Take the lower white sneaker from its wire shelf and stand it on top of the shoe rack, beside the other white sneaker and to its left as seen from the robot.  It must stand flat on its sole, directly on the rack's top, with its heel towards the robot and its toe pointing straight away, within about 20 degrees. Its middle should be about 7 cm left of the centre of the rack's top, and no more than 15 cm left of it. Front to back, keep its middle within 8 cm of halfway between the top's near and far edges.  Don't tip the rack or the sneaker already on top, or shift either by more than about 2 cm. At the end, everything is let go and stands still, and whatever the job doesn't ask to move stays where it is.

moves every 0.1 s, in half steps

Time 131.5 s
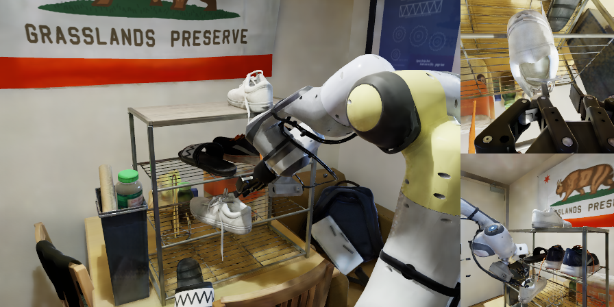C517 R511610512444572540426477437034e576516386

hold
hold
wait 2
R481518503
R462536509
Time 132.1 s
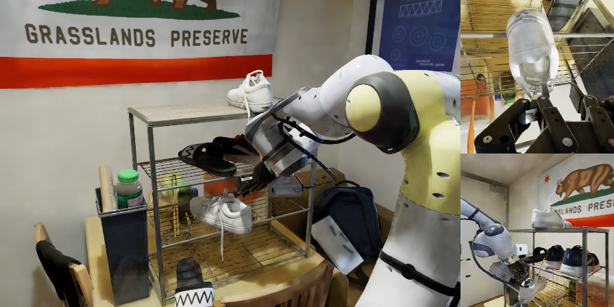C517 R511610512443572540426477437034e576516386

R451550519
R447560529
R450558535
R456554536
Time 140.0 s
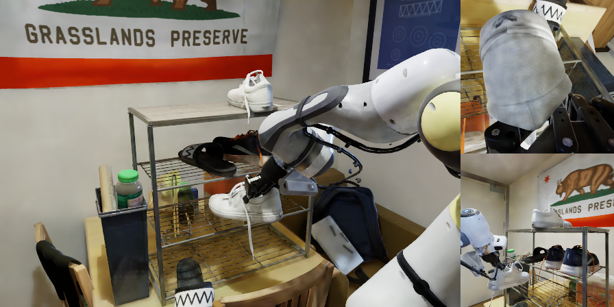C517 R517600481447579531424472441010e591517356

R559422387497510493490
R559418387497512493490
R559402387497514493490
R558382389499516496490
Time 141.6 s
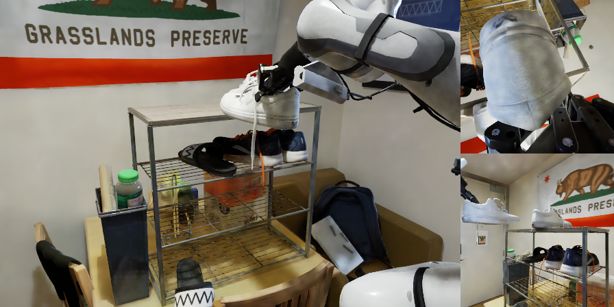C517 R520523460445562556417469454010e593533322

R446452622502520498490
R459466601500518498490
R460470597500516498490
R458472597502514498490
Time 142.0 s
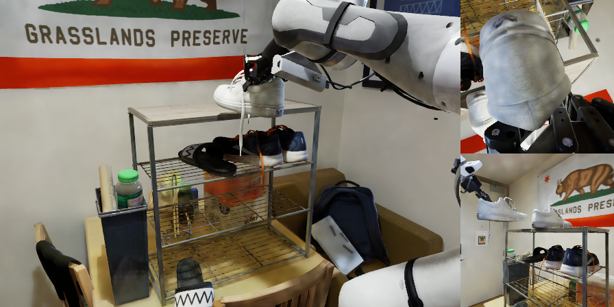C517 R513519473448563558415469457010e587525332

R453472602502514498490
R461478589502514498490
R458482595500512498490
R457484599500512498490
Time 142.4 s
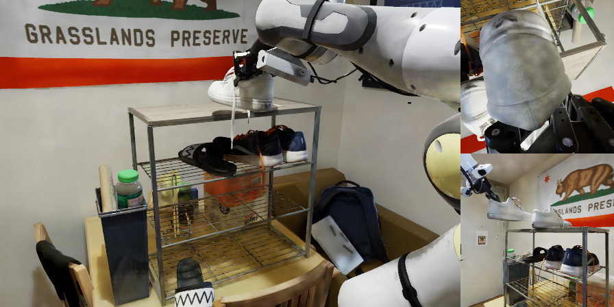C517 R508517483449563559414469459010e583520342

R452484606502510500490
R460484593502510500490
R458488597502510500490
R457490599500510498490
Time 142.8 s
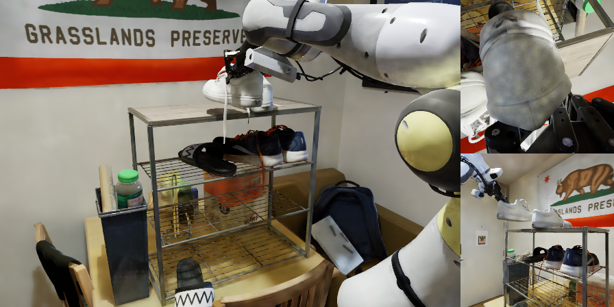C517 R502516494450564559413469460010e580517353

R453490604500508498490
R459490591502508500490
R456492597502508502490
R455494599502508502490
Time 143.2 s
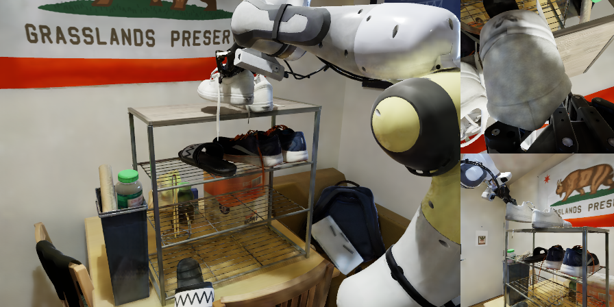C517 R497517505451565559413470461010e577515365

R451494604502506500490
R459494591502506500490
R456498595502506502490
R456502597502506502490
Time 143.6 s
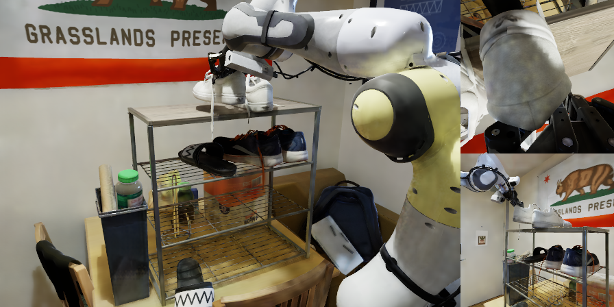C517 R492519516452566558412470462010e574515377

R453504598502506502490
R460502583502506502490
R465508572501506504490
R472514557501506504490
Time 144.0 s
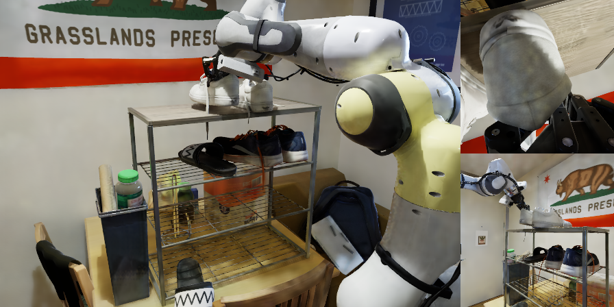C517 R487522526453567558412471462010e572517388

R475516545501506504490
R478514537503506505490
R479510531503506505490
R484508524504504503490
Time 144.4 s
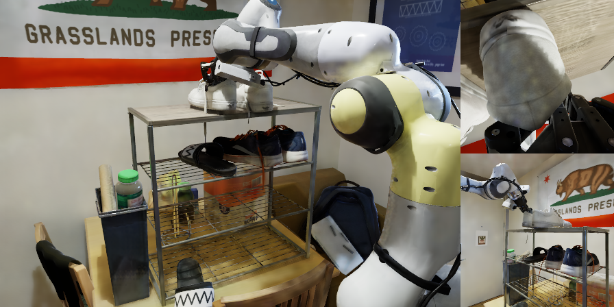C517 R486526530453567557412470463010e571518392

R485508518504504503490
R488508514504504503490
R488510512506504503490
R490512511506504503490
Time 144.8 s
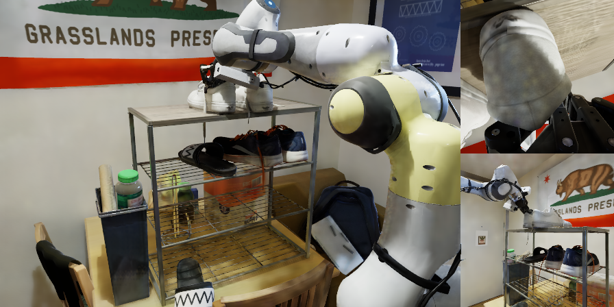C517 R485527531453567557412470463010e570519393

R491512509504504503490
R491508505504504503490
R492504503504504503490
R492504503
R492504503
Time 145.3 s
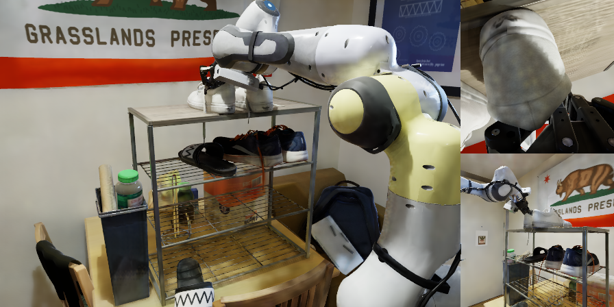C517 R485528532452566558412469463010e570519394

R493504503
R495504503
R498502502
hold
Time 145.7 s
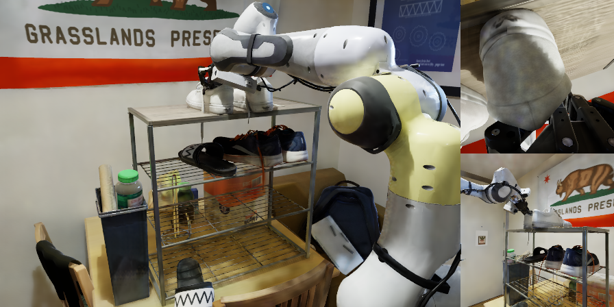C517 R483528532452565559412469463010e570519393

R504502501
R504502501
R504502501
R504502501
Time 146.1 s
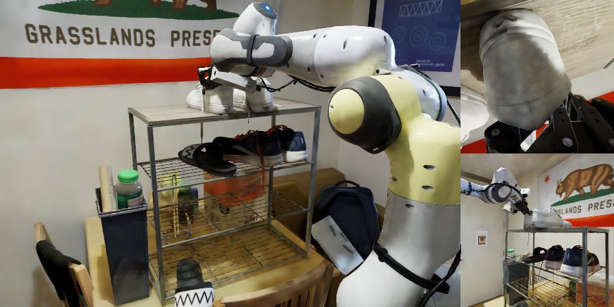C517 R483528532453565560412469464010e570519393

R504502501
R504502501
R504502501
R504502501
R504502501
R504502501
R504502501
R504502501
R504502501
R504502501
R504502499
R504502499
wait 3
R500502498500500500519
R498500500500500500519
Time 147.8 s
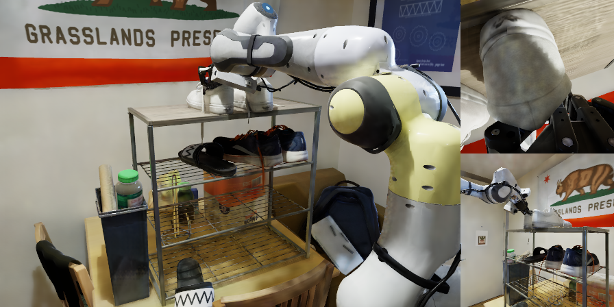C517 R484528532453565560412469464014e570519393

R503490492500500500519
R504480484500500500510
R511462469
R518448458
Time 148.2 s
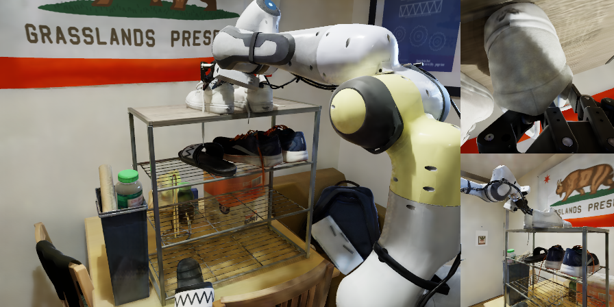C517 R486525532454564562412470465028e571518392

R524434445496498499524
R530424436494496501524
R528424435494496501540
R525426439494494501540
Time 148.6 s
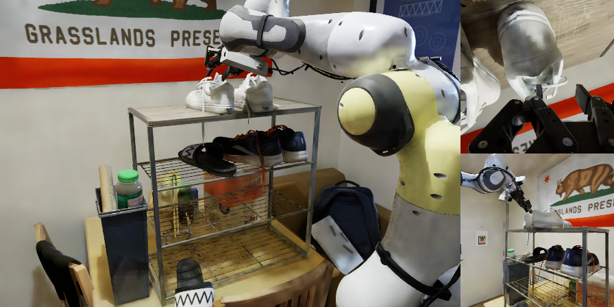C517 R492514525455564562411470466053e572516385

R518438448496494501539
R510448457496492501531
R500468472496492501522
R492484483496490501513
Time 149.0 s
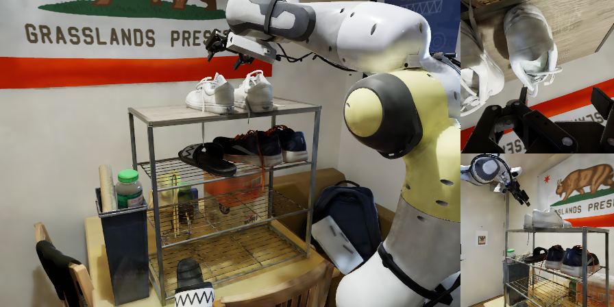C517 R496506519456564563410470467086e573516381

R487494490496490501500
R485498494496490501500
R485498494496490501500
R483498493496490501500
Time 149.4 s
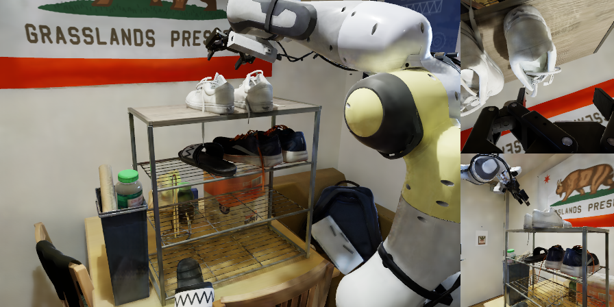C517 R496506518455564562411470466088e573516381

R484496496496492501500
R488496500498494502500
R490498503
R491500505
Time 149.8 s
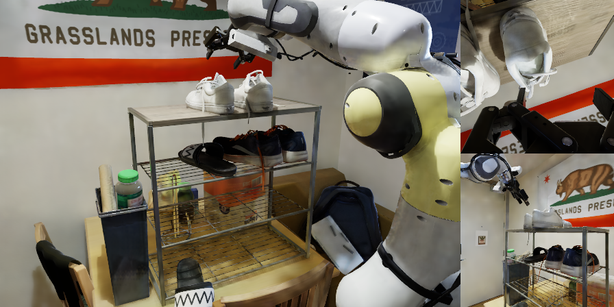C517 R495506518453565560412469464088e573516381

R493502503
R496500501
hold
hold
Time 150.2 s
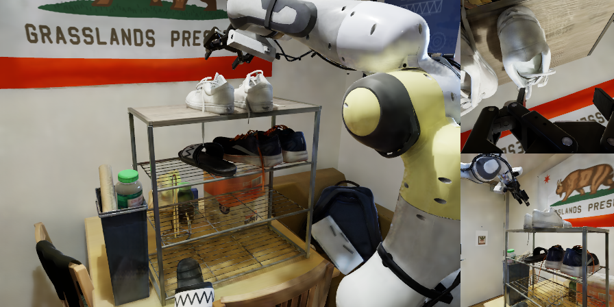C517 R494506518452565559412469463088e573516382

hold
hold
hold
hold
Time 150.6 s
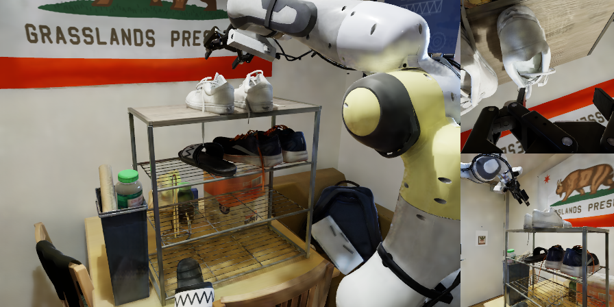C517 R494506518452565559412469463088e573516382

hold
hold
hold
hold
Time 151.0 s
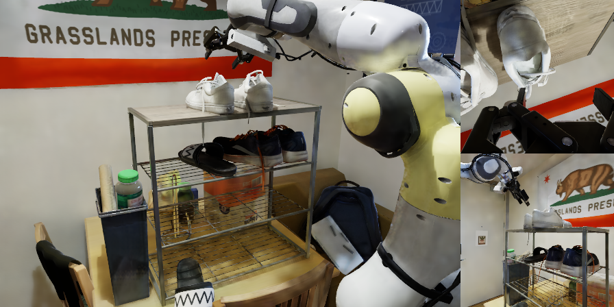C517 R494506518452565559412469463088e573516382

hold
hold
hold
hold
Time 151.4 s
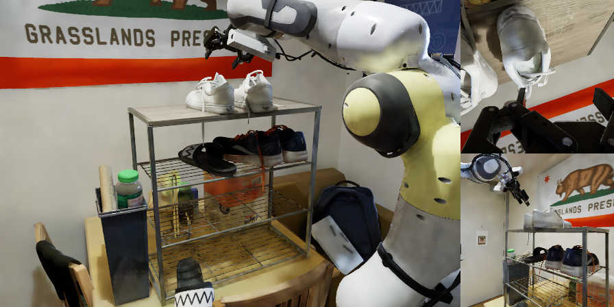C517 R494506518452565559412469463088e573516382

done
